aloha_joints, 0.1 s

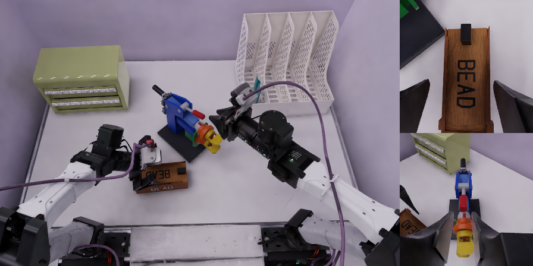R joints 40 58 46 6 -2 -1, 281 -60 291, 74 66 -11, 67 -74 1, 26. L joints -19 65 34 -22 47 51, 208 122 100, 14 -82 -55, -99 -10 -9, 86. Camera -165 16 952, 51 -4 -86, -4 -100 2
[-0.334, 1.137, 0.585, -0.376, 0.816, 0.890, 1.00, 0.697, 1.012, 0.803, 0.102, -0.030, -0.012, 0.30]

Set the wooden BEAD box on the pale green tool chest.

[-0.336, 1.179, 0.591, -0.375, 0.852, 0.906, 1.00, 0.697, 1.012, 0.803, 0.102, -0.030, -0.012, 0.31]
